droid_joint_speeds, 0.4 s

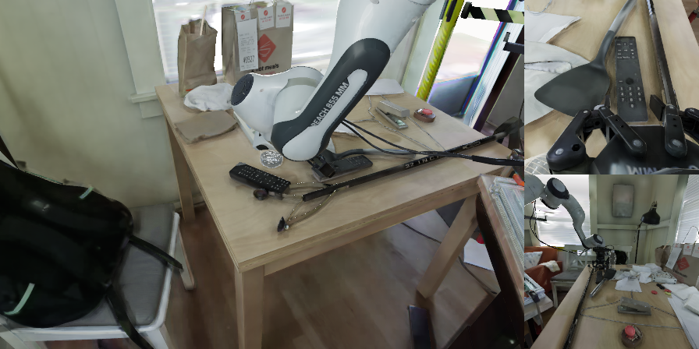R joints 8 51 -22 -102 -17 122 -38, 477 -233 34, -51 -43 -74, -65 76 1, 64. Camera 476 466 557, 18 -75 -63, -97 -25 2

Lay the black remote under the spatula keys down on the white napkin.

[0.00, 0.04, 0.01, 0.01, 0.00, 0.01, 0.03, 0.29]
